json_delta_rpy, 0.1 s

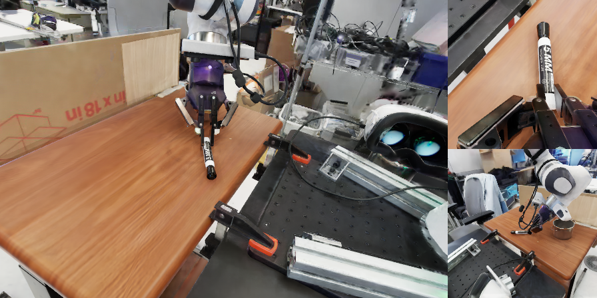R 468 -6 19, -40 51 -76, 79 61 0, 15. Camera 254 402 315, 32 -76 -56, -87 -47 15

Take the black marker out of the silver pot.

{"arm": {"grip": 0.00}}
